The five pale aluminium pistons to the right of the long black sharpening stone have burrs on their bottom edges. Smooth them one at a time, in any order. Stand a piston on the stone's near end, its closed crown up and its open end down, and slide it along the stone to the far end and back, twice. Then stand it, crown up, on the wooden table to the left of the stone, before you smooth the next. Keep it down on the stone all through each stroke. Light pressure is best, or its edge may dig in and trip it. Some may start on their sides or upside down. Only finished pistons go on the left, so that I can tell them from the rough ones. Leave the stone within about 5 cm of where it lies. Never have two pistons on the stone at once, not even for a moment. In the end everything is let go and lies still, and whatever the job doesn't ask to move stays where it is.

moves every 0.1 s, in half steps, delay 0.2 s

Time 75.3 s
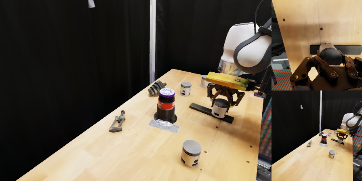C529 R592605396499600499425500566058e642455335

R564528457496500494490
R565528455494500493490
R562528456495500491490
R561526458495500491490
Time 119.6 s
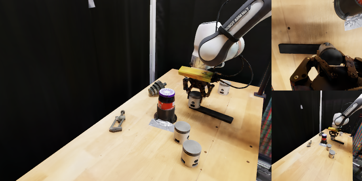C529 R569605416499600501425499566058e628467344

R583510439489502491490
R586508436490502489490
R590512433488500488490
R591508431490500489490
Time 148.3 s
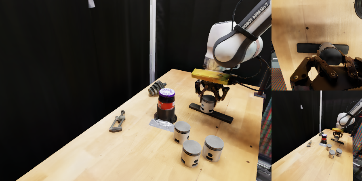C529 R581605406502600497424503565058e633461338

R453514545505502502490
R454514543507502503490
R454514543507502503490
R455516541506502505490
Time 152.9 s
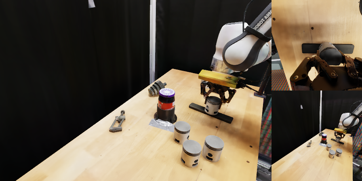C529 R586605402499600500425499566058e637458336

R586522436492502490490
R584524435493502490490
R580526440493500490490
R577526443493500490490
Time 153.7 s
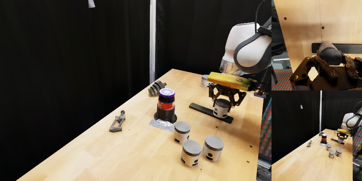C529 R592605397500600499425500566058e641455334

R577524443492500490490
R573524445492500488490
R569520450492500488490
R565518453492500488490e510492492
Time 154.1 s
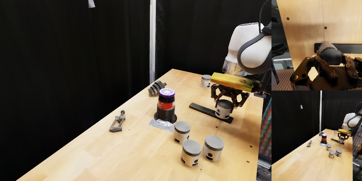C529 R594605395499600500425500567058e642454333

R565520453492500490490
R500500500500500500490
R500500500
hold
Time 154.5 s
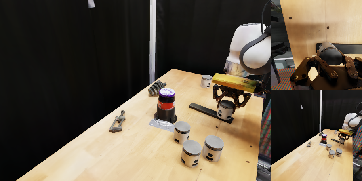C529 R596605394500600499425501566058e642454333

hold
hold
hold
hold
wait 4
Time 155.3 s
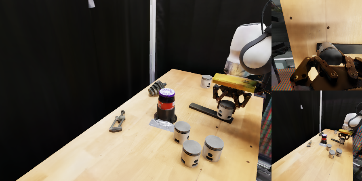C529 R596605394500600499425501566058e642454332

hold
R493504506
R488510508501502498490
R480510515
R472510522
R466508526
R459506532
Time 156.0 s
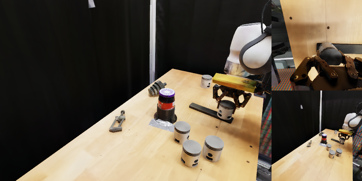C529 R596605394500600499425501566058e642454332

R455506537
R462508531
R462512531
R465510528
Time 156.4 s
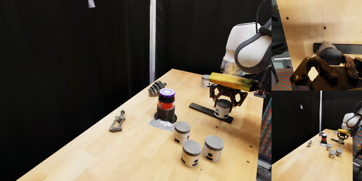C529 R593605396501600499425501566058e640455333

R463510529
R461514533
R458518534e469526521
R454518538
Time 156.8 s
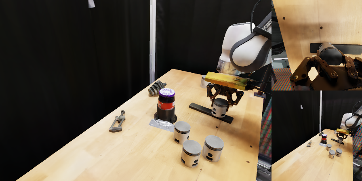C529 R591605398501600499425502566058e638457334

R453518540
R456518539
R456518539
R455514541
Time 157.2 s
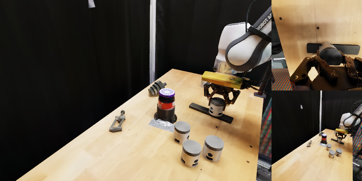C529 R588605400501600498425502566058e637458335

R451510544e470526522
R447512548
R453514540
R458512538
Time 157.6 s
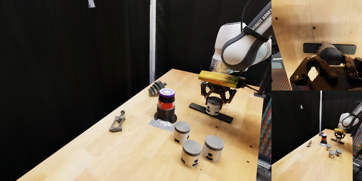C529 R585605402501600498425502566058e635459336

R462512535
R456512539e474528523
R451516544
R456514539
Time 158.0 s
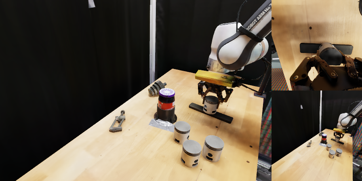C529 R583606404501600499424502566058e633460337

R461510537
R455514541e475530526
R451518546
R455520541
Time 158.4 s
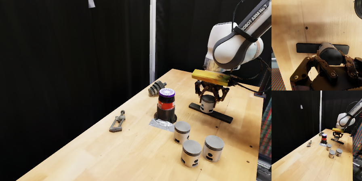C529 R580606407501600499424502565058e631462338

R461520537
R460516539
R458514540
R458512540504504502490
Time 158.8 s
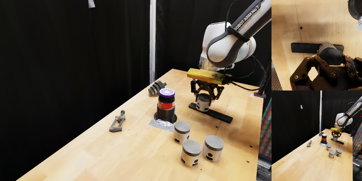C529 R576606410502600498424502565058e629464339

R459516541503504503490
R461516537503506503490
R461514537503506503490e480530524
R456516544504504502490
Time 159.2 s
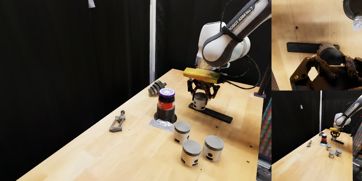C529 R574606412502600498424502565058e628466340

R460514539
R463514538e482530525
R481516522e489520519
R508516501503504499490
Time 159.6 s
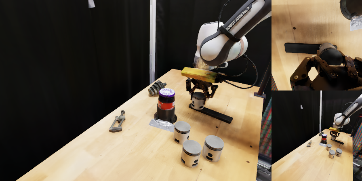C529 R572606414501600498424502565058e627467341

R534516478501504498490
R558514460
R567512454498504495490
R575510446494504493490
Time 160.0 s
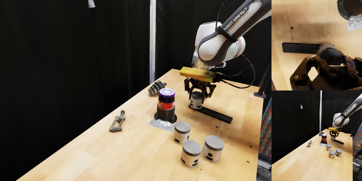C529 R571606415500600500424500565058e627467341

R581508443492504490490
R583512443490504489490
R582514441492502490490
R580510440492502490490
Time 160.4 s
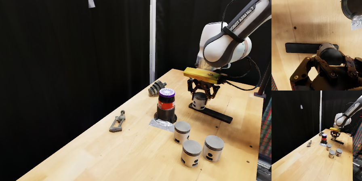C529 R574606412500600500425500566058e628465340

R581508438492502490490
R582512436493502490490
R582508436493500490490
R579510437493500490490
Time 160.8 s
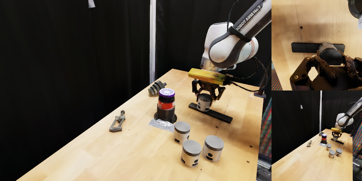C529 R579606408500600499425501566058e631463339

R579508437493500490490
R579510437495500491490
R579510437495500491490
R578512439495500491490
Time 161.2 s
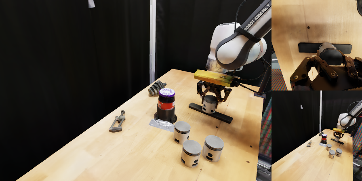C529 R584606404501600499425501566058e634460337

R579516437495500491490
R577512436494500493490
R579516437495500491490
R580520435493500490490
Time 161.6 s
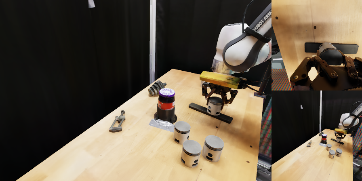C529 R588606401501600499425501566058e636458336

R580522435493500490490
R580526435493500490490
R582522436493500490490e527484488
R585522433493502490490
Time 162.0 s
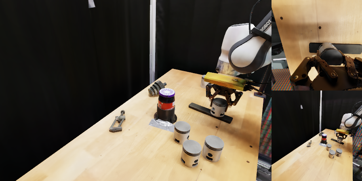C529 R590606399500600499425501566058e638457334

R586518432492502490490
R580514435490500489490
R575514437490500489490
R570512442492500490490
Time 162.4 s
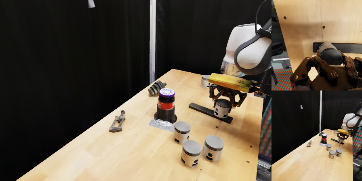C529 R594606396500600500425500566058e640455333

R566510447492502490490
R559510452491502491490
R553512456493502492490
R549516461493502492490
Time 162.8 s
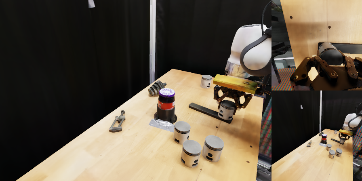C529 R597606393501600500425501566058e642454332

R546514462493502492490
R500500500500500500490
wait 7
R494490495
R487480490
R465466475
R443452461
R425452448
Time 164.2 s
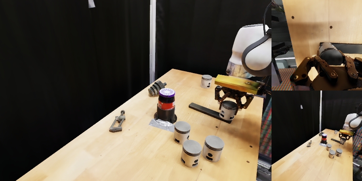C529 R597606392501600500425501566058e642454331

R417458440
R423468443
R426476444
R427480447
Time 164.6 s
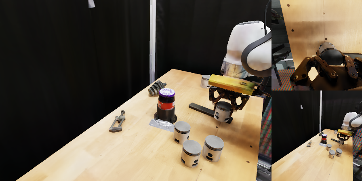C529 R586603385500600500424500565058e642453328

R424484450
R421492451
R422500454
R435504464502504496490
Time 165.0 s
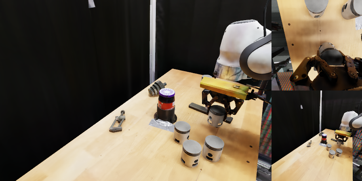C529 R575601376499600499424500565058e640453326

R446516473502504496490
R458524481502506496490
R466526489502506496490
R473520496
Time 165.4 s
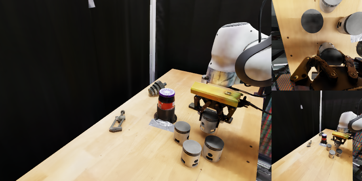C529 R566602369499600499424500565058e636455324

R478520501
R480518504
R483516503
R485516504
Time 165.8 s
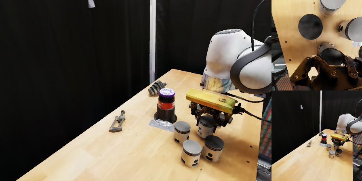C529 R564606367501600499424501565058e632457325

R485516504
R485510504
R487506505
R487504505
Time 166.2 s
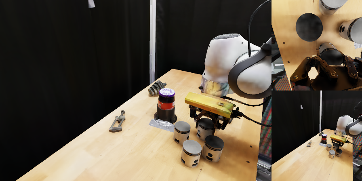C529 R563609367501600499424501565058e629459325

R489506506
R489508506
R489508506
R489508506
R489508506
R489508506
R491508505
R496508505
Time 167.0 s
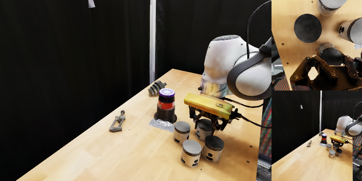C529 R563610367501600500425501566058e628459325

R496508505
R496508505
R497508503500502500520
R497508503500502500520
R497508503500502500520
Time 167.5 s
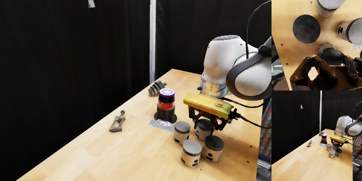C529 R562610367500600500425500566058e628460325

R499506502500500500514
hold
R504496502
R502492501
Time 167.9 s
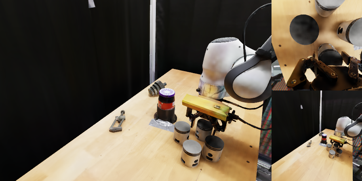C529 R561612368500600500425500566079e627461326

R503492499
R503494497
R503494497
R503494497
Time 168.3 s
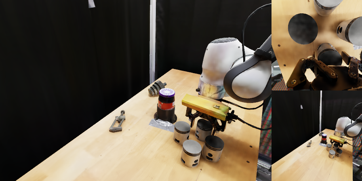C529 R561612368500600500425500567079e627461326

R503494497
R503484497498500499509
R503474497498500499509
R507446499498500499508
R511422501
R520406518
R531400534
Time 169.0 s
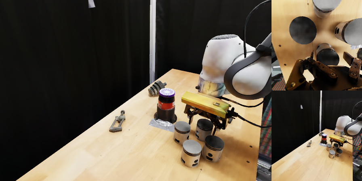C529 R560607368499600500425499566088e630458325

R543422555
R550448569
R549474566
R548492573501498494500
